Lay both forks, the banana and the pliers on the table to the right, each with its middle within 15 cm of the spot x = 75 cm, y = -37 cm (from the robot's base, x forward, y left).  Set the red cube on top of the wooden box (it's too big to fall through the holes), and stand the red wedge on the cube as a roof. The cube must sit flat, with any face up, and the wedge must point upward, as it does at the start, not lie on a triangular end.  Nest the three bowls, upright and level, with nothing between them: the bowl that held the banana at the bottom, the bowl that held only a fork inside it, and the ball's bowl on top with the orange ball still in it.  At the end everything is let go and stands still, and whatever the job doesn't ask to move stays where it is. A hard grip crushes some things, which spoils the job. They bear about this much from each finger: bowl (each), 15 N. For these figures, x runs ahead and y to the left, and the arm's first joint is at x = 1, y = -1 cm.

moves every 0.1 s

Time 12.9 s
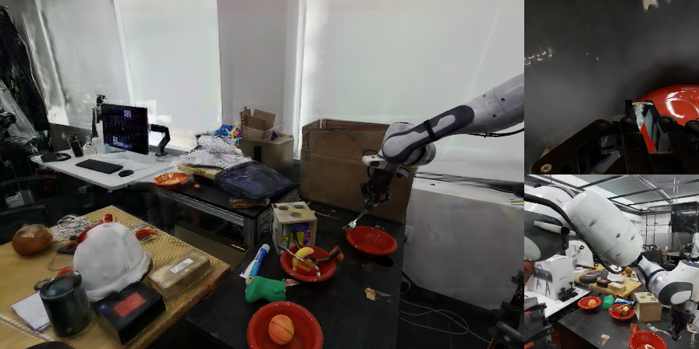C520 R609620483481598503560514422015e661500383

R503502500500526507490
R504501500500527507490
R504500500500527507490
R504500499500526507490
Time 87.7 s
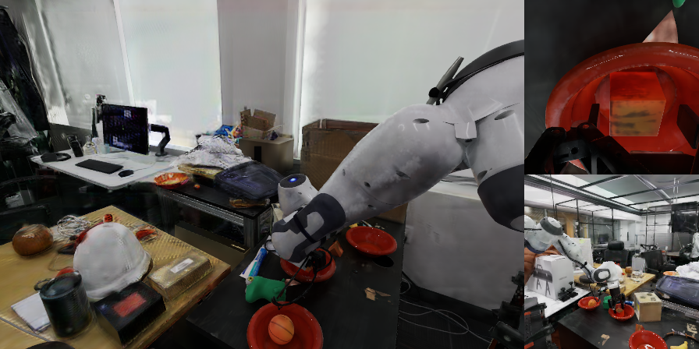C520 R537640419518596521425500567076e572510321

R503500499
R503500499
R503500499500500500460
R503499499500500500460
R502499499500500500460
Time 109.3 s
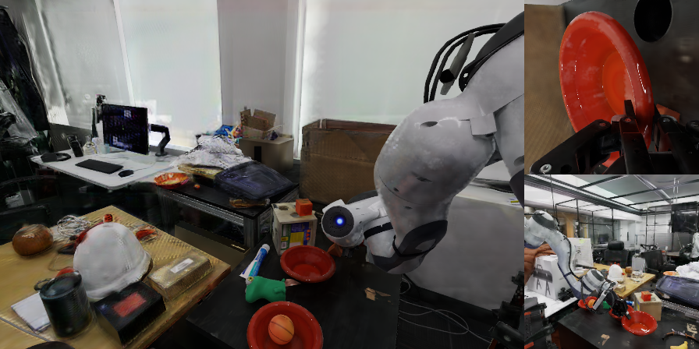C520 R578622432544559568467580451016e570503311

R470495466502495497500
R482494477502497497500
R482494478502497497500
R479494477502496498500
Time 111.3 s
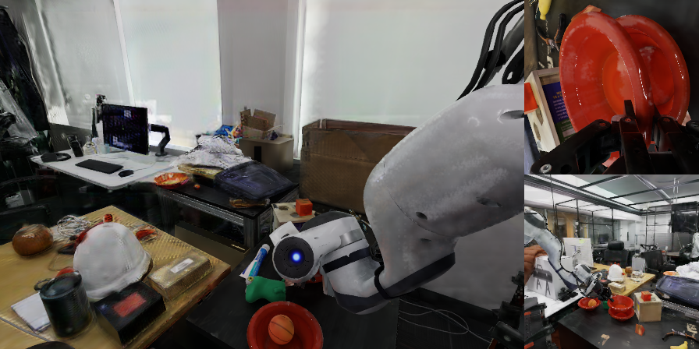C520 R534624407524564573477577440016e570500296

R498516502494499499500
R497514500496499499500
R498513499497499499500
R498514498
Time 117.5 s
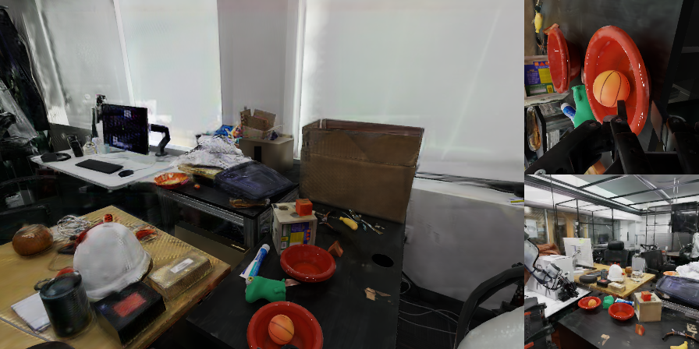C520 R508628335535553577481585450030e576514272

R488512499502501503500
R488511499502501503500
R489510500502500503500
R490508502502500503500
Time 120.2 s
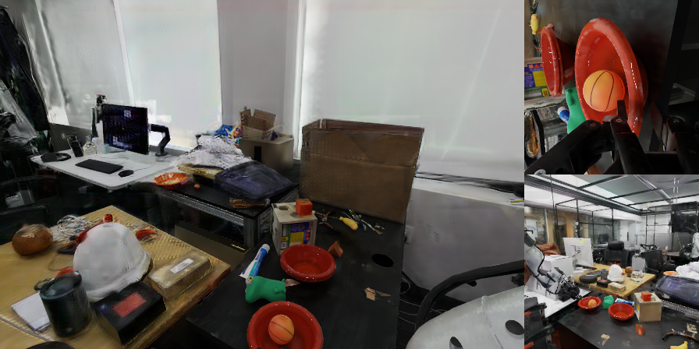C520 R508635342536551578479586453030e575522279

R499513517e496502515
R500512513
R501512510497500502500
R500510507497500502500
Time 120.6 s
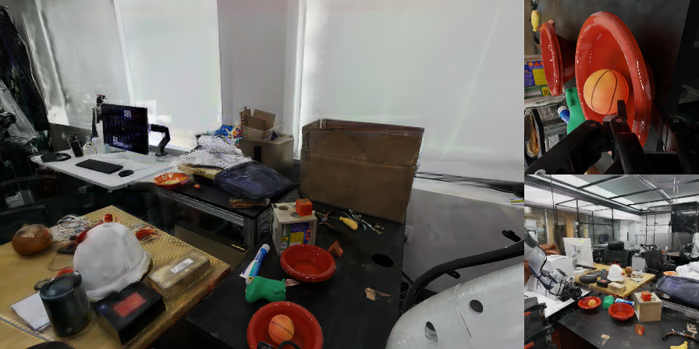C520 R508637346536551579480586454030e574522282

R501509506497500502500
R502510506498499502500
R504510507
R504510508e496493511
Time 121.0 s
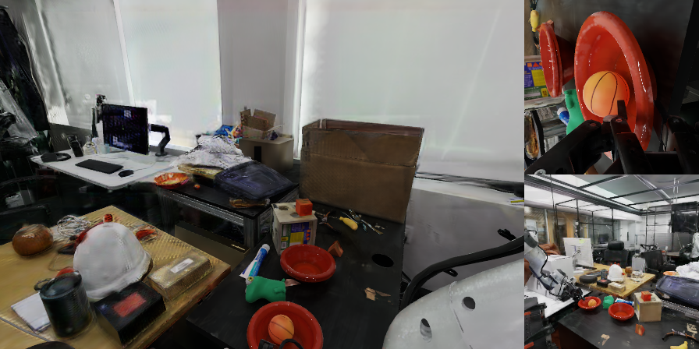C520 R509638348535550579480586454030e574522283

R503509506e496493511
R502508503496500502500
R500505501495501502500
R498502499496501502500
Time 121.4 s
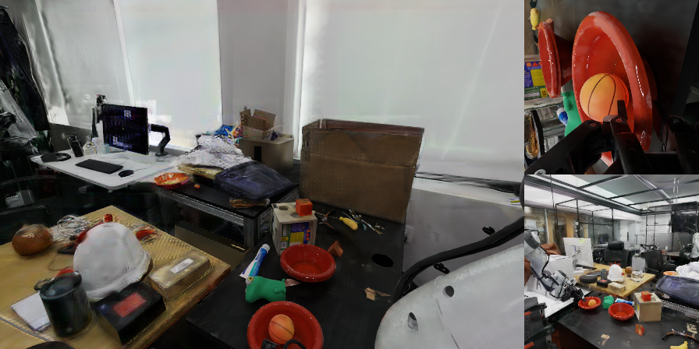C520 R510640349535550580480587454030e574523284

R498501498496501501500
R498501498496501501500
R499501499497501501500
hold
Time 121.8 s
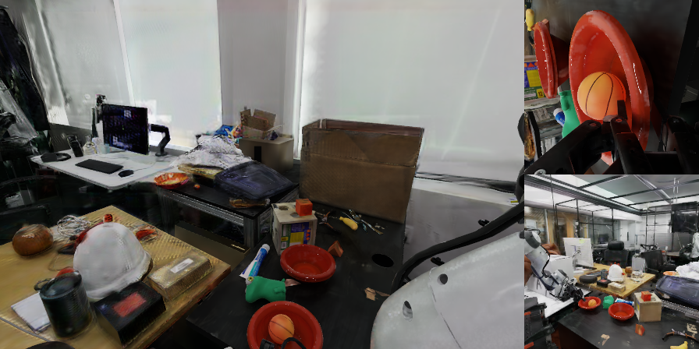C520 R509640349535552578479585452030e573522285

hold
R502501500
R502501500
hold
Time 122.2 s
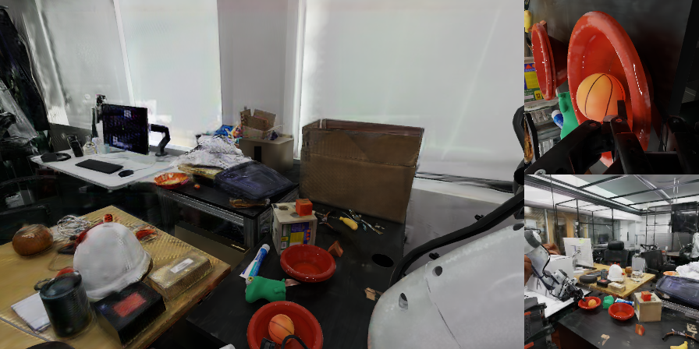C520 R510640349535553577478585452030e573521286

hold
hold
hold
R499499500500499500487
R499499500500499500487
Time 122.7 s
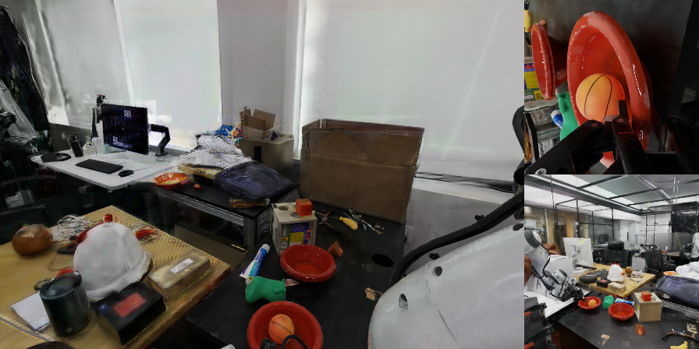C520 R510641349535553577479585451023e573521286

R500499500500499500489
hold
hold
hold
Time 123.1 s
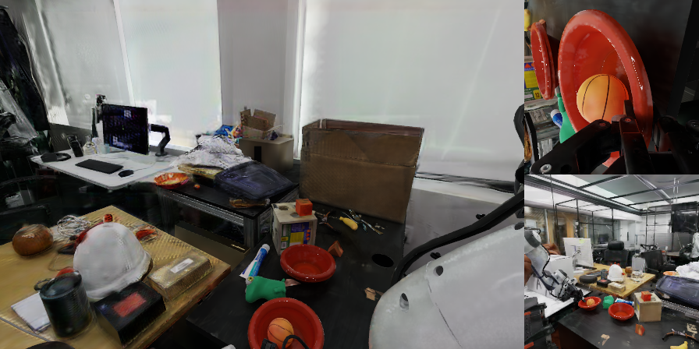C520 R510641349534553577479585451016e573520285

hold
hold
hold
hold
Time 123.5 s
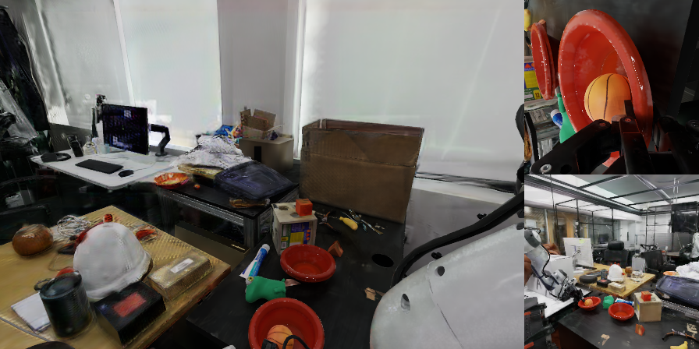C520 R510640349534553577479585451016e573520285

hold
R499492501
R499485500
R500474500
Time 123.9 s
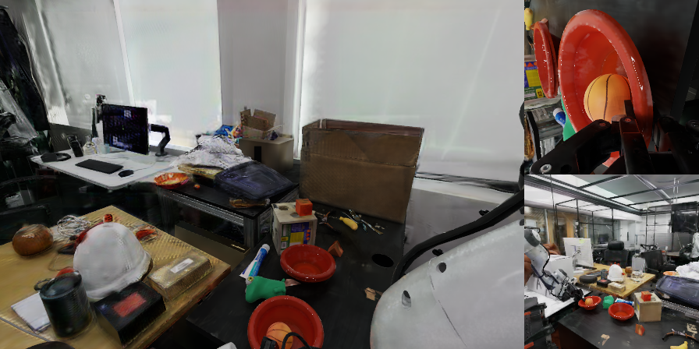C520 R510638349534553578479585452016e573518285

R501466499498501501500
R502457499497501501500
R503451499495501501500
R505455499495500500500
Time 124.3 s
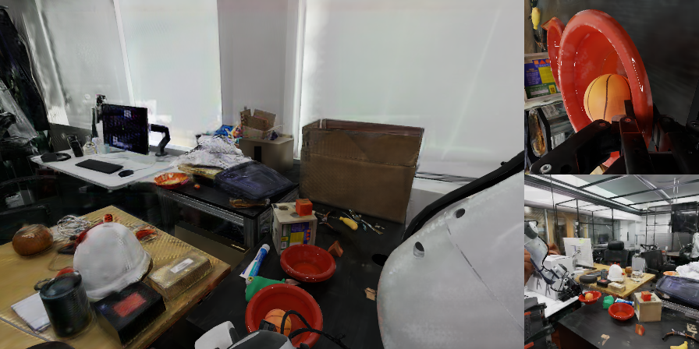C520 R508627349533555577476584451016e572508283

R507461498495500500500
R507475498497500499500
R507487498
R505496499e500490503
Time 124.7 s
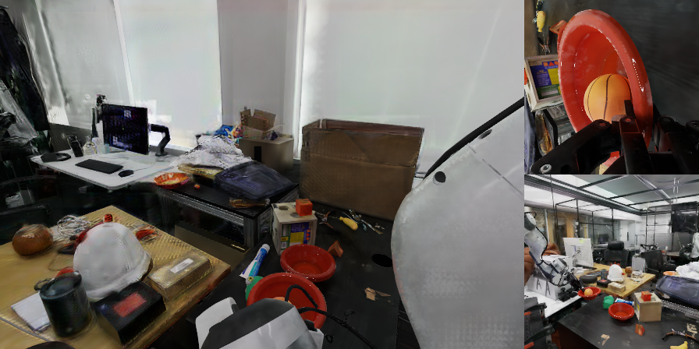C520 R509619349534557575476582449016e573498282

R503501500e500496504
R501502499
R499502499
R498501499
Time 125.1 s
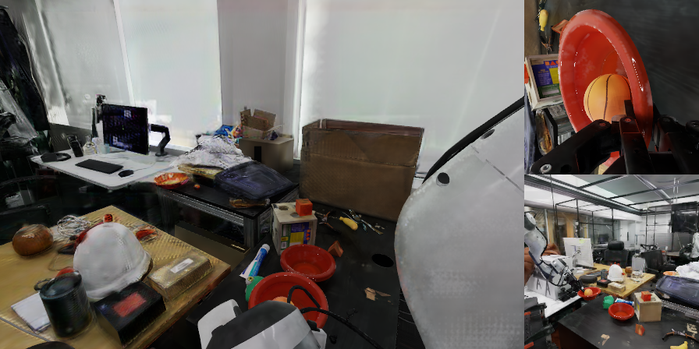C520 R510619349533556576478583449016e573497282

R498501500
R498501500
hold
hold
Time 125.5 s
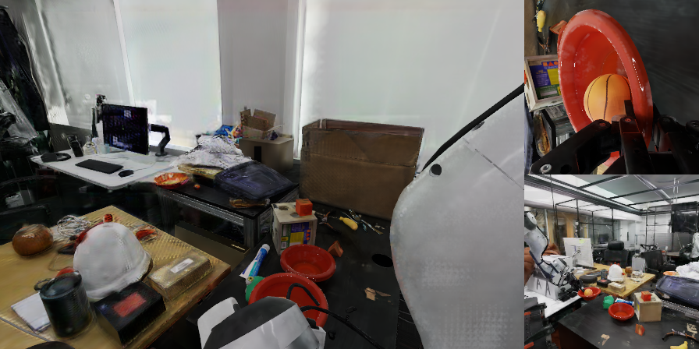C520 R510619349534557575477582448016e573496283

hold
hold
hold
hold
hold
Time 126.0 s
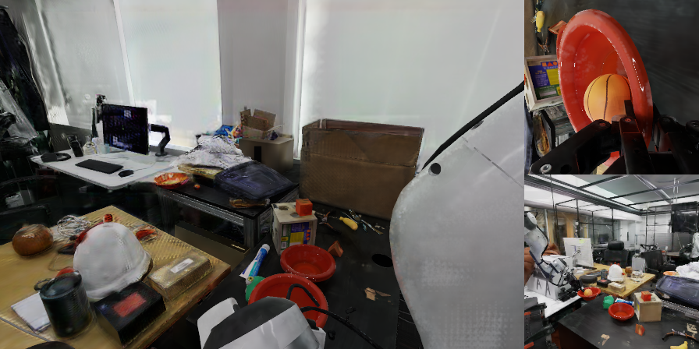C520 R510619349534557575477582447016e573496283

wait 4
R505498515
R510496528
R515495541
R520495547
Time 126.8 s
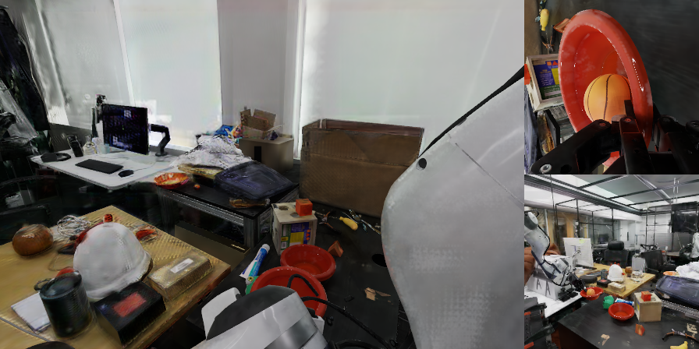C520 R511618354534556575477583449016e572496284

R523494548
R519493533
R519492530
R520491530497499500500
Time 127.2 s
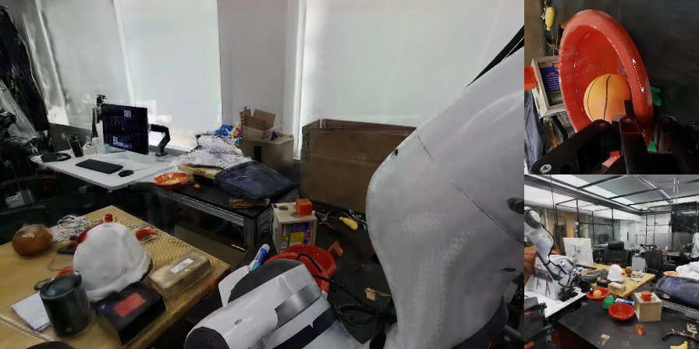C520 R515618369534555576476583450016e572495289

R522490536497499499500
R520491529497499499500
R520493531497499499500
R520494533497499499500
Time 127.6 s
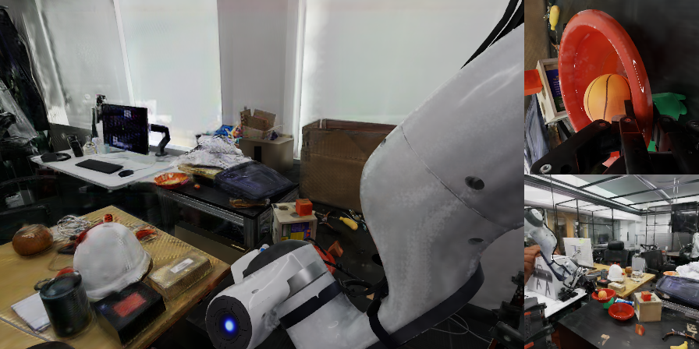C520 R519618379534555576475583450016e571494293

R522495537497499499500
R519495529497499499500
R519497531497499499500
R519499533497498499500
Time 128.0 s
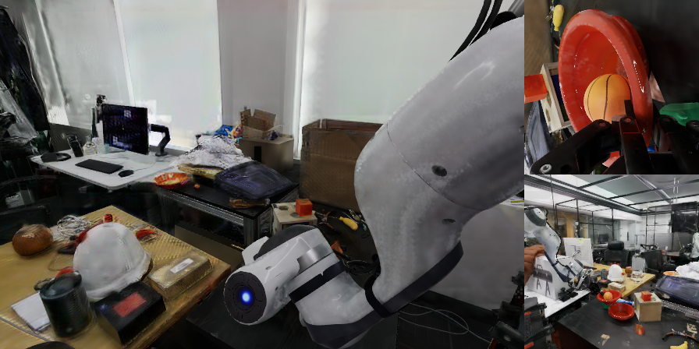C520 R524618390534556576475583450016e571493297

R520501538497498499500
R517501530497498498500
R517505531496498499500
R515508530496498500500
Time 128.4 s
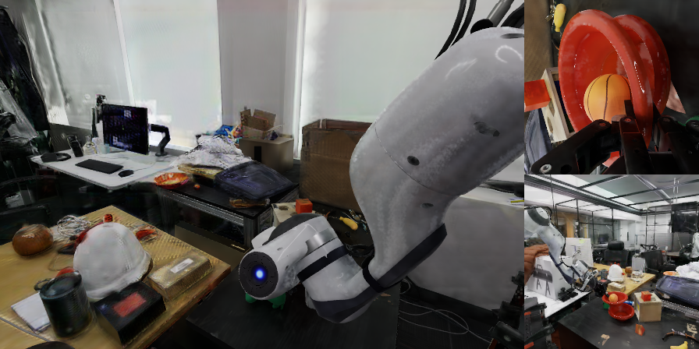C520 R528619400534557575475582448016e571494303

R515509530496498500500
R514509529496498500500
R510506520497498499500
R505508511495498500500
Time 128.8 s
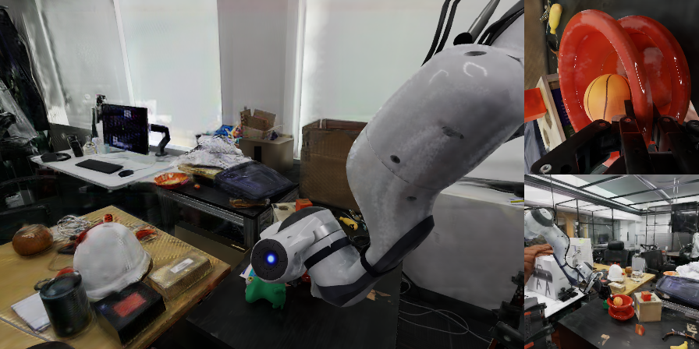C520 R532622407533560573474580446016e571495308

R501511504493498501500
R499513501492498502500
R500513500492498502500
R500512500493499502500
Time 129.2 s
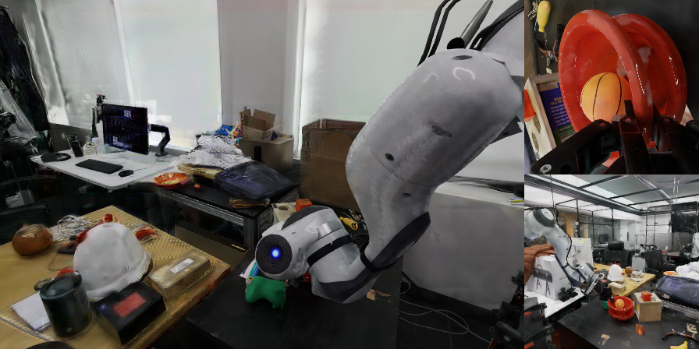C520 R533625408531564570473577442016e571495310

R500511500495499501500
R499510499496499500500
R498511498497499500500
R498510499
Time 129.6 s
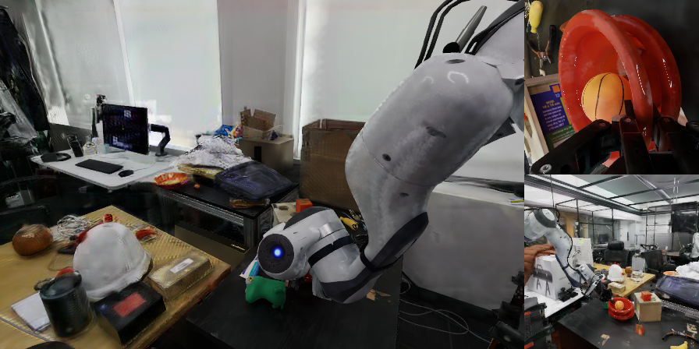C520 R533628408531565569473576441016e571496312

R498508500
R498506501
R498504501
R498503501
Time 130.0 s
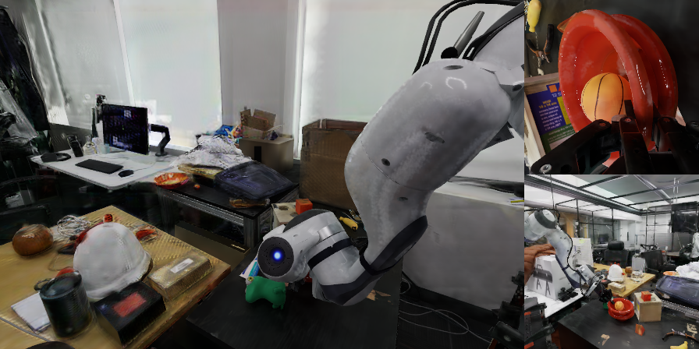C520 R533629408531565569473576440016e571497312

R499503501
R499502501
hold
hold
